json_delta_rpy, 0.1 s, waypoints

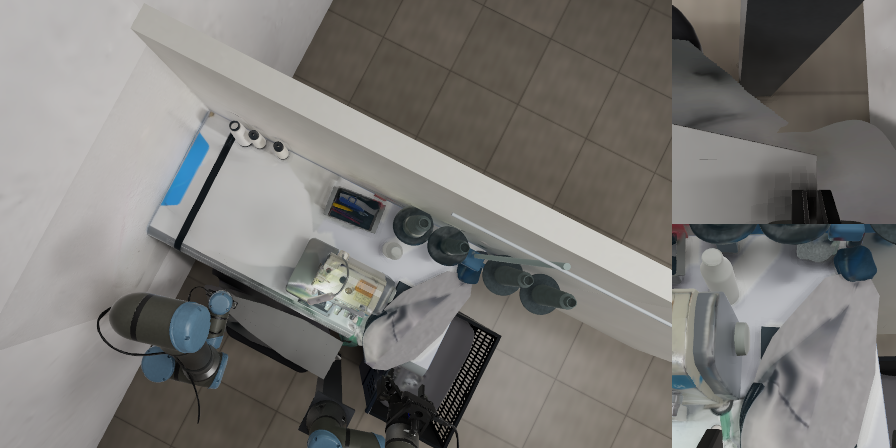R 374 -368 574, 48 -1 -88, -1 -100 1, 88. L 189 286 42, -23 21 -95, 3 98 21, 8. Camera 621 -26 1615, 4 2 -100, 46 -89 0

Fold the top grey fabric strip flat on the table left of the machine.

{"left": {"position": {"x": 0.5, "y": -2.5, "z": 48.9}, "rotation": {"roll": -0.1, "pitch": -0.2, "yaw": -0.1}, "grip": 0.00}}
